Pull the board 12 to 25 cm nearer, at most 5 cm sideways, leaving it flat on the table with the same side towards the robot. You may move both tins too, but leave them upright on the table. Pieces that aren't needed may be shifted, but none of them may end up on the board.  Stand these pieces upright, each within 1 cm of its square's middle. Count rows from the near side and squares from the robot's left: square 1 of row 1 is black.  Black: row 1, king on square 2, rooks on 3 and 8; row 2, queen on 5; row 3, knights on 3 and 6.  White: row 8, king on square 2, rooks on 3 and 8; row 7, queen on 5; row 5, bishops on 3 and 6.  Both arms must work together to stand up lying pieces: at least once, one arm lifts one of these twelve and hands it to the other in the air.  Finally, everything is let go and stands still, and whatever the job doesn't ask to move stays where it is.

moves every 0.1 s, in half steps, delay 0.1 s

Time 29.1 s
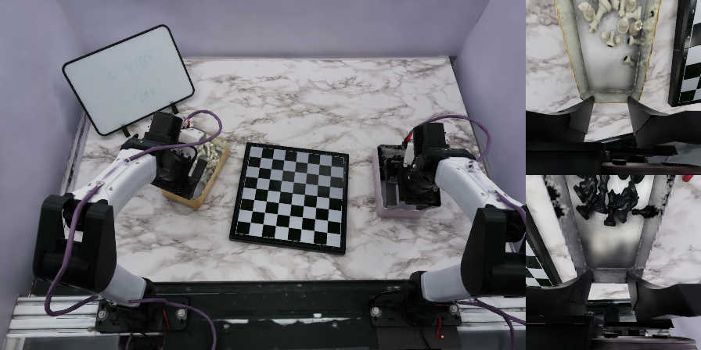C561 R590729354501597525600499498070 L450725362512594532592501462069

L490534435476494506500
L491532444476494506500
L491532446476494506500
L491532446478496505500
L491532441478496505500
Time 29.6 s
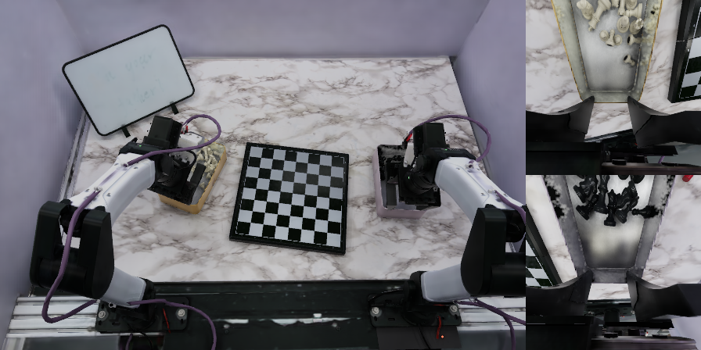C561 R590729354501597525600499498070 L450726359511595530593500463069

L492530443478496505500
L493530449479496507500
L494530455479496507500
L494530458480496506500
L494530458480498504500
